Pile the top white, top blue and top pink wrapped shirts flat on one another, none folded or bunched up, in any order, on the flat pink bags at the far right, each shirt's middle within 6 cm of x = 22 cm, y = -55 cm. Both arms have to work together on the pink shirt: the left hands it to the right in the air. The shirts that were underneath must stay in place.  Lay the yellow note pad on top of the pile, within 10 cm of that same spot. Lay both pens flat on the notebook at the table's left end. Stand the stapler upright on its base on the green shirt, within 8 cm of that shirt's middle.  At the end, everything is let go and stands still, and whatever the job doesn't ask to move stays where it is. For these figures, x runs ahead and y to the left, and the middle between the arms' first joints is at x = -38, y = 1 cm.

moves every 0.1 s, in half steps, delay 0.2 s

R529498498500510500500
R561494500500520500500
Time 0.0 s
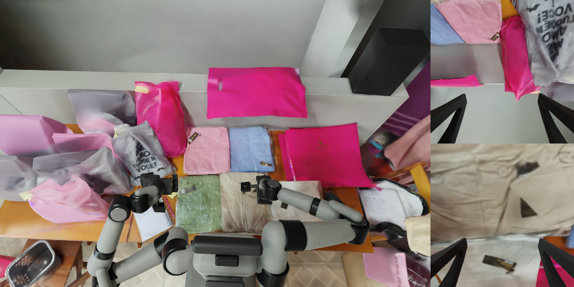C559 R553783347500600504505496600089e605697287 L446717346506562578400502506089e402732257

R582494499500526500500
R552498499500516500500
R555498500499516498500e495470480
R561496500498520501500e494464477
R582486506502526499500
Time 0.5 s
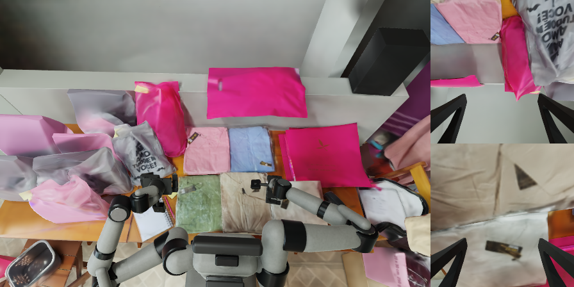C559 R566783345500600503520497598089e606692280 L446717346506562578400502506089e402732257

R554486509504516499500
R554492503502516499500
R562492502500520500500
R585490502501526497500
R556494502500518500500
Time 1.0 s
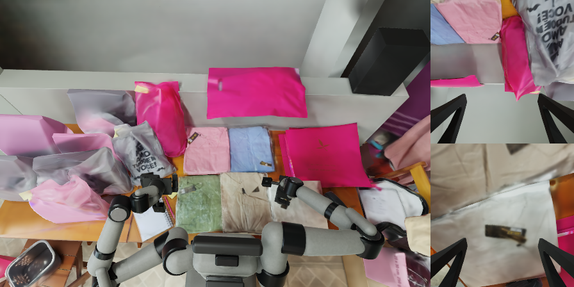C559 R581781346501600503536497593089e606687276 L446717346506562578400502506089e402732257

R549496500501516502500
R559496501501520502500
R584496499499526498500
R555496500499516498500
R546498499500516500500
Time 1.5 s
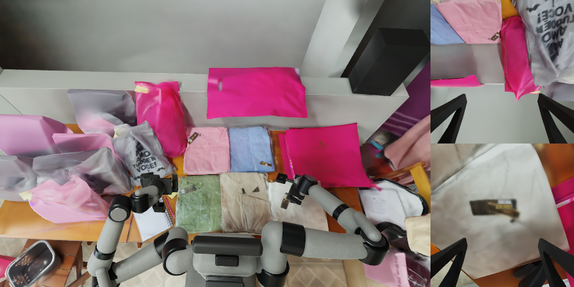C559 R597780345502600502553497585089e606685272 L446717346506562578400502506089e402732257

R557498499501520502500
R582496499500526500500
R557496499500516500500
R547498501501514502493
R554500498499520503493
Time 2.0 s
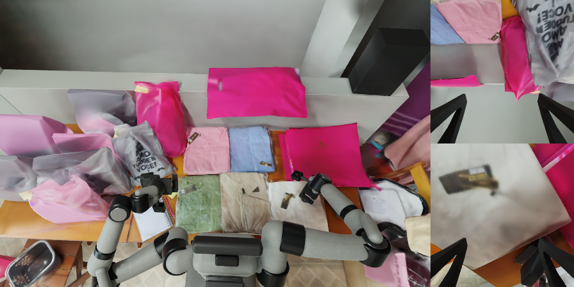C559 R612780345503600502566497575089e606684271 L446717346506562578400502506089e402732257

R578500499500526500495
R548500498501516502500
R544502498499514503495
R555502500499520504495
R577500501501526502500
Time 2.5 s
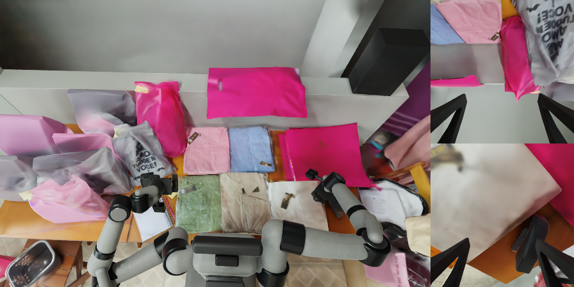C559 R624780344502600501575497566081e606685272 L446717346506562578400502506089e402732257

R544502500499516503500
R537504502499514503495
R550506504499518504495
R568504500501522502500
R546502497501516502500
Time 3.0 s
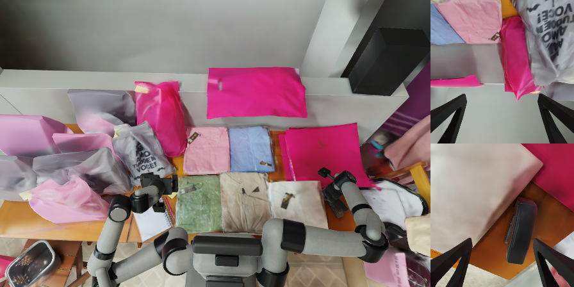C559 R638781344501600500585499552074e607687275 L446717346506562578400502506089e402732257

R527504505501510502494
R525504506499510504494
R529504505499510503500
R530502500500510500500
R520502504500508500500
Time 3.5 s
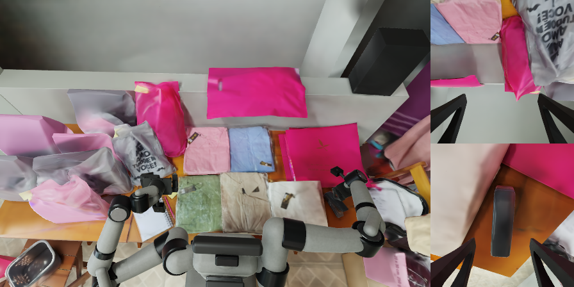C559 R650781343501600500591500540067e608691278 L446717346506562578400502506089e402732257

R515500501
R513500500501504502500
R513500502501504502500
R511500502501504502500
R508500506500502500500
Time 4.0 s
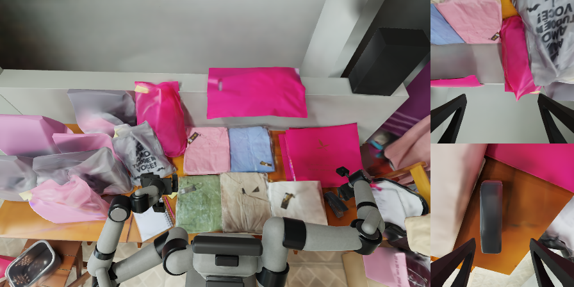C559 R655782343501600500594500534067e608693280 L446717346506562578400502506089e402732257

R510500505500504500500
R510498503
R504500501
hold
hold
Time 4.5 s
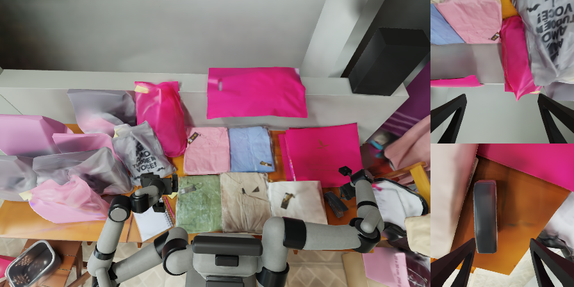C559 R657782343500600500595500533067e608694281 L446717346506562578400502506089e402732257

hold
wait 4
R483520489500496500500
R464540476500494500500
R460544471
R476552481498496501494
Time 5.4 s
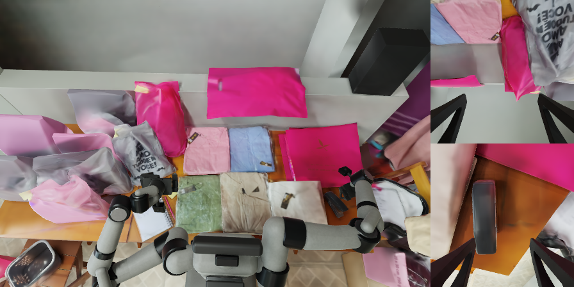C559 R654785342501600500594499534067e608695281 L446717346506562578400502506089e402732257

R492552490502498499494
R491546492
R489546493499498503494
R497538499500498500494
R498536501
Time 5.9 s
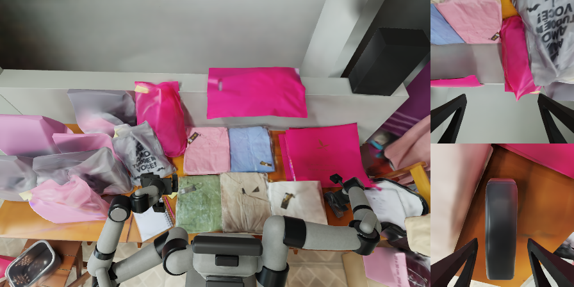C559 R651795339501600500593499536060e609697280 L446717346506562578400502506089e402732257

R496532501
R497522503
R499516504
R500512506
R499512504
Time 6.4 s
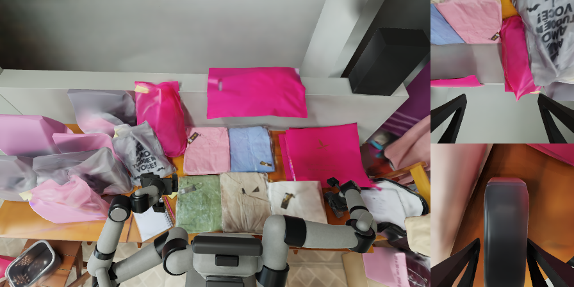C559 R650803338500600499593500536056e609701282 L446717346506562578400502506089e402732257

R498512505
R499512504
R499510504
R499508504
R499504504502500499460
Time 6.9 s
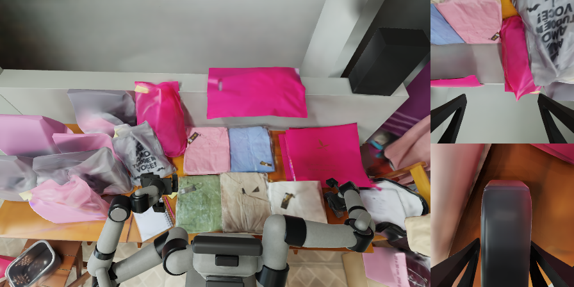C559 R650806339500600499593500536056e609703283 L446717346506562578400502506089e402732257

R499502504502500499460
R501500504502500499460
R499500504503500501466
R499500504503500501466
R501500502502500499466
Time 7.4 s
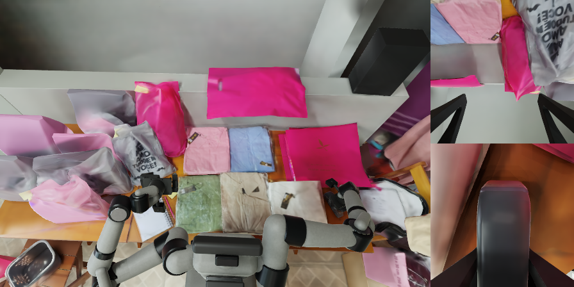C559 R650806339500600499593500536035e609703283 L446717346506562578400502506089e402732257

hold
hold
hold
hold
R492456501500496500490
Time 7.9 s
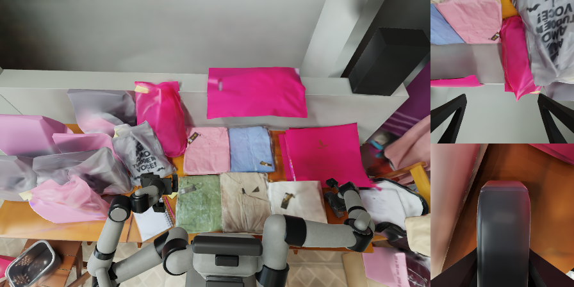C559 R651806339501600500593499536035e609701282 L446717346506562578400502506089e402732257

R485410501500490500490
R472382505502480499490
R465380510503474497490
R446422504501472497490
R439458500499476498490
R444474498499480496490
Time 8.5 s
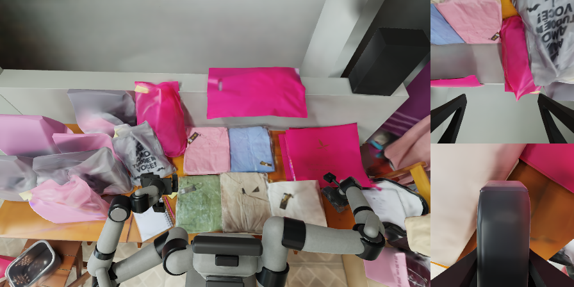C559 R640786340499600501585501552035e608690275 L446717346506562578400502506089e402732257

R446480502499480496490
R446484504501480496490
R440490504501480496490
R463490502501488496490
R463488504501488496490
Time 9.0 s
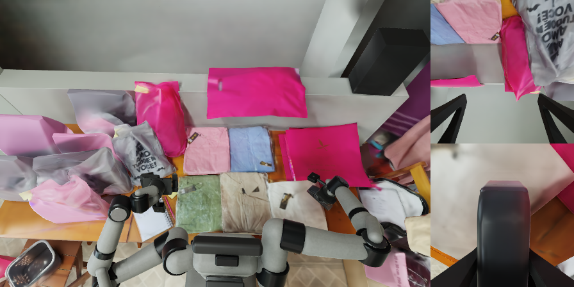C559 R622785341498600499573502568035e606685271 L446717346506562578400502506089e402732257

R454490503501484496490
R432492506501478497490
R455494505501484497490
R460492505501486497490
R448492507501482496490
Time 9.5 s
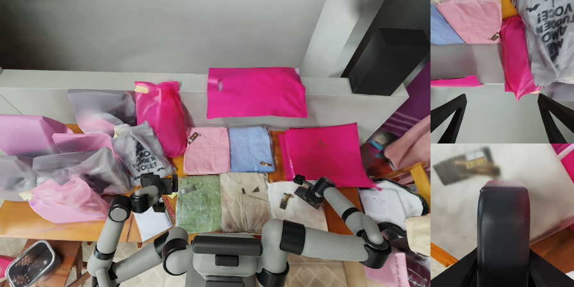C559 R607785341498600499563502578035e606684271 L446717346506562578400502506089e402732257

R431492509501478497490
R449494507502484499490
R456494507501486497490
R449494507502484495490
R429494508501478497490
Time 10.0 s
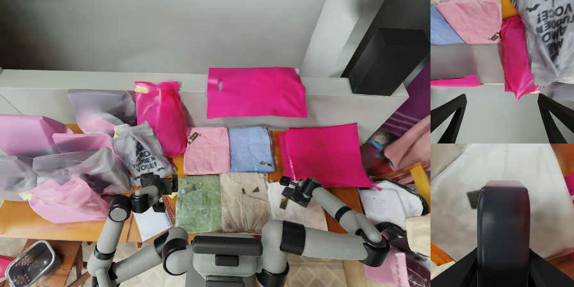C559 R595784342499600499552501585035e606686272 L446717346506562578400502506089e402732257

R446494508502484499490
R456494507501486497490
R447494506501482496490
R426494506501476497490
R443494507500484500490
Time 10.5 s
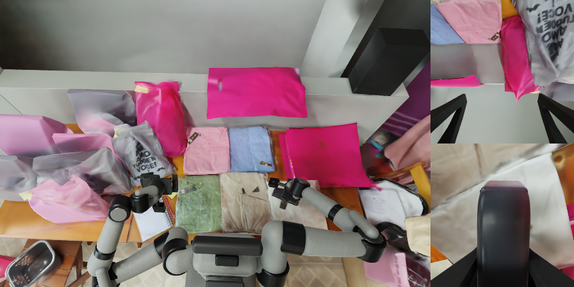C559 R583784343500600500540500592035e606688275 L446717346506562578400502506089e402732257

R454494507499486498490
R445494506501482497490
R426496506502478499490e486504539
R444494504500484500490e485494531
R452488514503484497490
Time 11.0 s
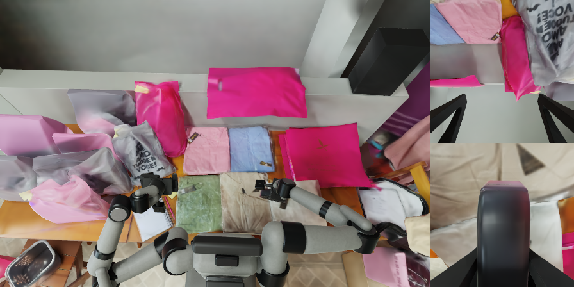C559 R564785343499600499522502598035e605691282 L446717346506562578400502506089e402732257

R450488521505484496490
R427496510501478497490
R448496501500484500490
R449492505502484499490
R446494508503482497490e474498543
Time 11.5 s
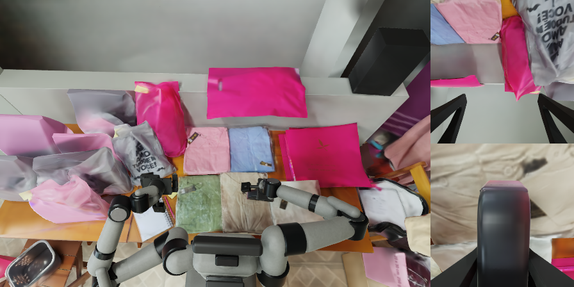C559 R552785344499600499510501600035e602693291 L446717346506562578400502506089e402732257

R425496509501476497490e466500556
R448492509502484499490
R453492510504486499490
R446496508503484497490
R425494509501478497490
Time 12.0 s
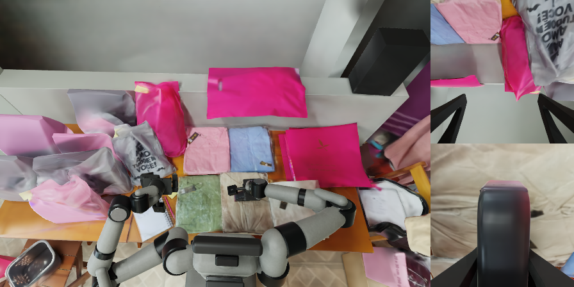C559 R537785345499600499494501600035e596695302 L446717346506562578400502506089e402732257

R449494505499484498490
R453494506501484497490
R449498511503482497490
R425496509504478499490
R449494505502484499490e462496532
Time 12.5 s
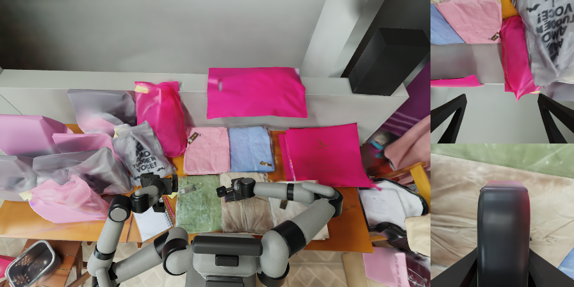C559 R523785346499600499480501598035e590698310 L446717346506562578400502506089e402732257

R451496504501484497490e460494531
R446498510503484497490
R424496505502478499490
R448494503502484499490
R451494506503484497490
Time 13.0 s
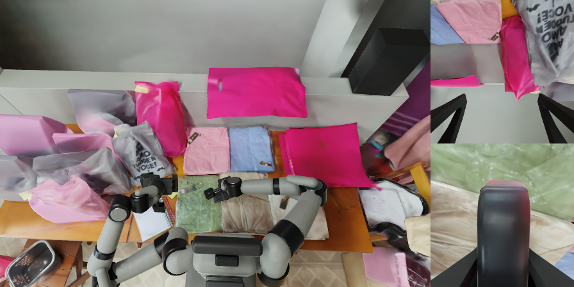C559 R506785346498600499463501593035e579699319 L446717346506562578400502506089e402732257

R445496513503482497490
R422494508502476499490
R446494504502484499490
R451508506504484499490
R452522514504484499490
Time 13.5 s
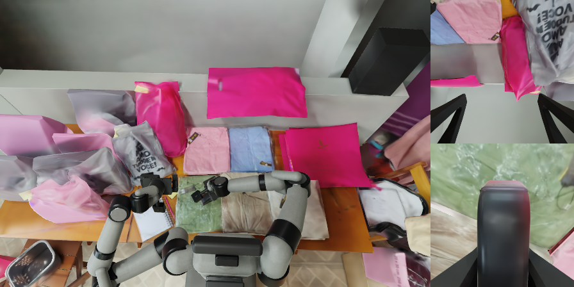C559 R492785346499600498449501586035e568701325 L446717346506562578400502506089e402732257

R458520506502486499490
R479528495499494498490
R495536498
R501538504
R499530504
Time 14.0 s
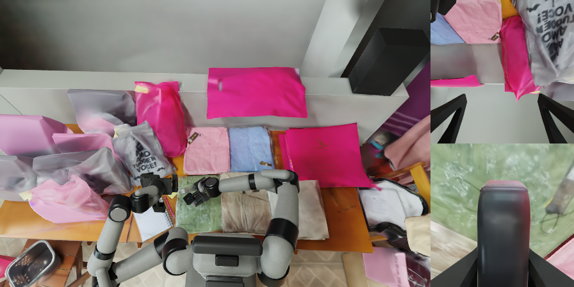C559 R484790348499600499443500582035e561704328 L446717346506562578400502506089e402732257

R497522503
R497516503
R499512504
R499512504
R499510504
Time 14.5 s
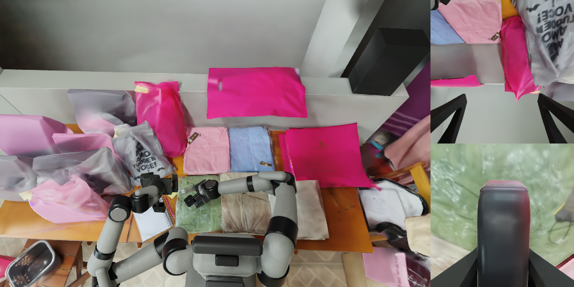C559 R485797348500600499444501583035e559709329 L446717346506562578400502506089e402732257

R499510503
R499510503
R498508505
R499504504502498499524
R499500504504498499524
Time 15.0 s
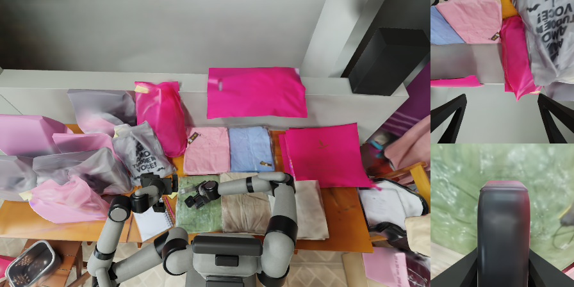C559 R485800348500600499444501583035e559710329 L446717346506562578400502506089e402732257

R499500504504500499522
R501500502502500499506
R503500503
R505500502
hold
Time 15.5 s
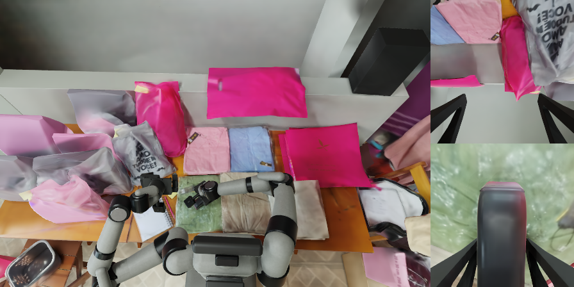C559 R484800348499600499443500582057e559710329 L446717346506562578400502506089e402732257

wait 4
R503452501
R500404500
R503380501
R513390500
R545438484500506500500
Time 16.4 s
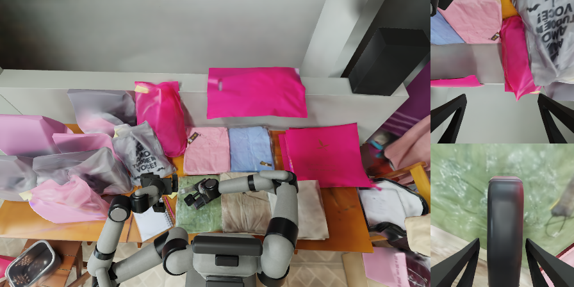C559 R484789348500600500443500582057e561705328 L446717346506562578400502506089e402732257

R562472479502512499500
R566490475502514499500
R567498473500512500500
R567498473501510502500
R571502471500512500500
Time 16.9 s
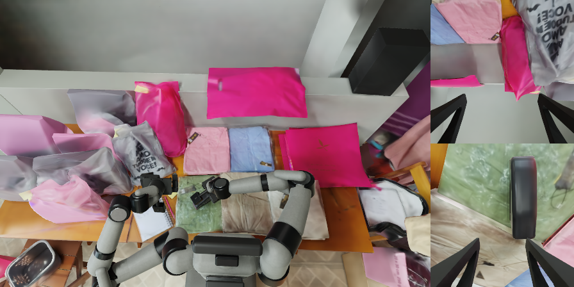C559 R497777343499600502449498586057e573694321 L446717346506562578400502506089e402732257

R550502481500508500500
R549500481501508502500
R557498476501508502500
R567502468500510500500
R545498482503508501500
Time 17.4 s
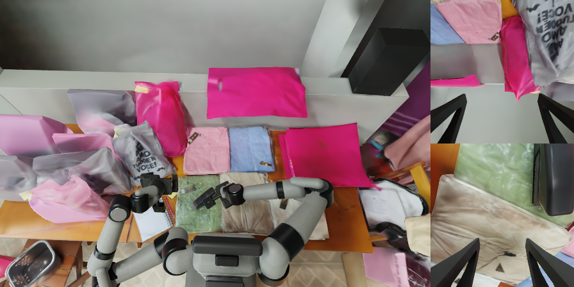C559 R513778336499600502456498590057e584691312 L446717346506562578400502506089e402732257

R545498482503506501500e522466454
R554498479503508501500e524458441
R569498472501512502500
R543496485503508501500
R545500484503508501500
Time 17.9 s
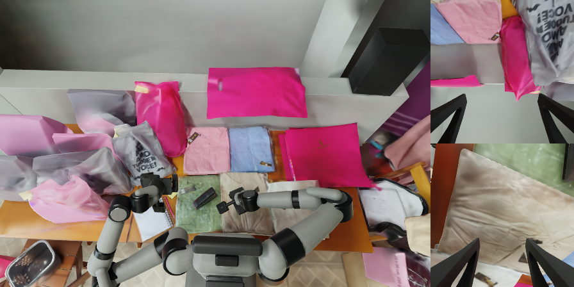C559 R527779330500600503463497593057e592684298 L446717346506562578400502506089e402732257

R553500482505506502500
R571504473503510501500e513460415
R547498488503508501500e500464445
R545496495504508501500
R556502491504508501500
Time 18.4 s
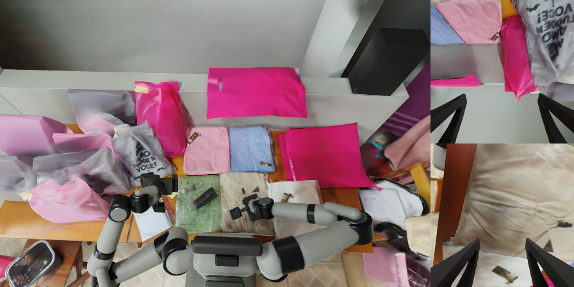C559 R539780324499600503468497595057e597678283 L446717346506562578400502506089e402732257

R573508479503512501500
R549502494503508501500
R549504494503508501510
R557508487503508501510
R576512480502512499507
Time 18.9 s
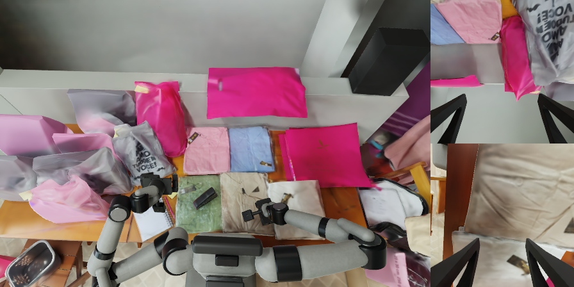C559 R553782320498600506475494597060e598675266 L446717346506562578400502506089e402732257

R550504491502508499500
R548506492502508499508
R557512489501508502507
R576516482501512502505
R552508491502508499500
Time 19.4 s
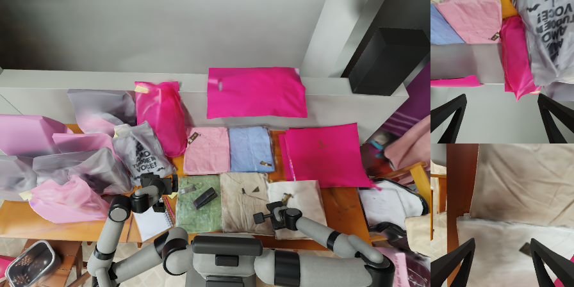C559 R568785316499600506483494598072e598676254 L446717346506562578400502506089e402732257

R547510490502506499508
R557512489503506501507
R569516487503510501505
R551510493503508501500
R536508494503506501508
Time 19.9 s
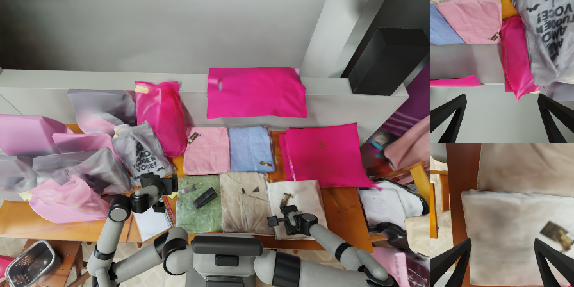C559 R584788313500600507491493599078e597677246 L446717346506562578400502506089e402732257

R533508493503506501507
R535510490501506502505
R525508492
R520506495501504502500
R516504499e504494507
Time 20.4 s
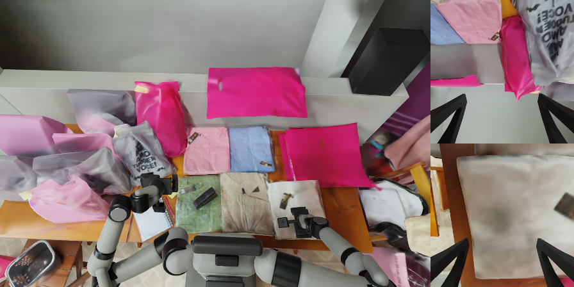C559 R592790311500600508495492600085e596677244 L446717346506562578400502506089e402732257

R514502497e505492509
R508502499e505492509
R508496510e506492511
R508492516504500501500
R506498506e509494508
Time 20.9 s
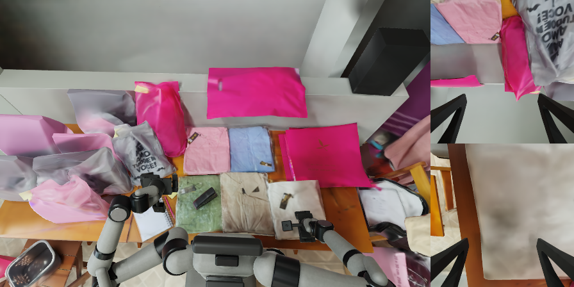C559 R596793308500600507497493600085e596677244 L446717346506562578400502506089e402732257

R506500504e509494508
R501498504e509494508
R498498505e509494508
R496498506e509494508
R496498506e509494508
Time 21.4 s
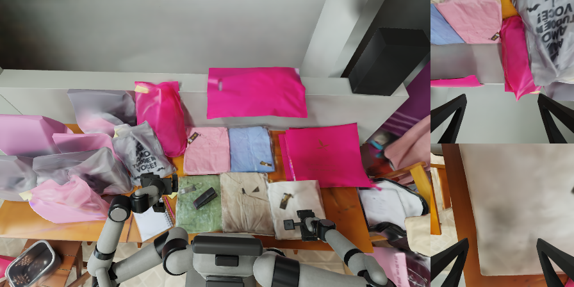C559 R598792309500600508497492600085e596677244 L446717346506562578400502506089e402732257

R496498506e509494508
R498498505e509494508
R499498504e508494506
R499498504e508494506
Re508494506
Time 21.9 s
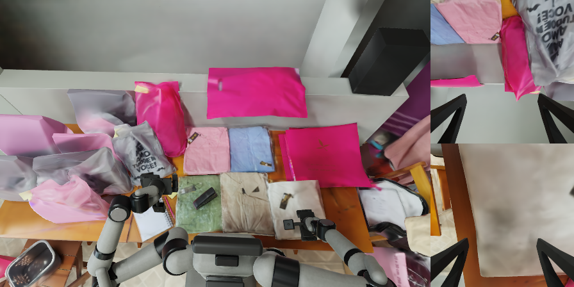C559 R598792309500600508497492600085e596677245 L446717346506562578400502506089e402732257

Re508494506
Re508494504
Re508494504
R499522498
R500540494
R499544485
R501536489
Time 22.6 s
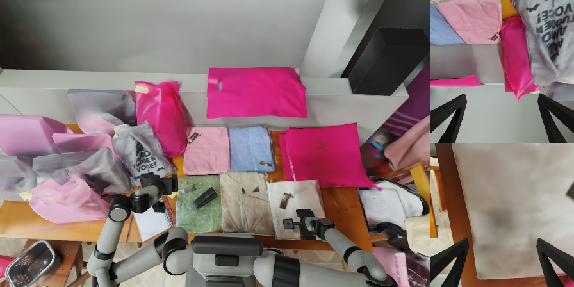C559 R597795310499599510497490599085e597677248 L446717346506562578400502506089e402732257

R502530493e512512523
R502524495e513514513
R502524482
R497526473
R500518487
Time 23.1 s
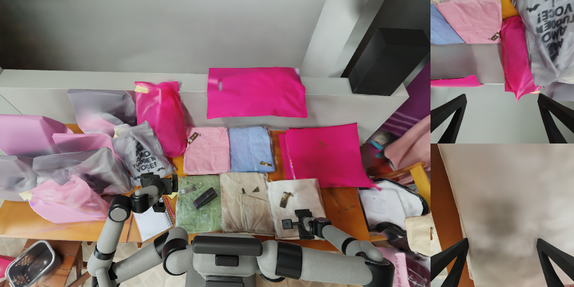C559 R598801311500599511497489599085e600678256 L446717346506562578400502506089e402732257

R498514494
R499510492
R499508490497500499477
R499506490497502499477e504506492
R499506492497502499485e504506492
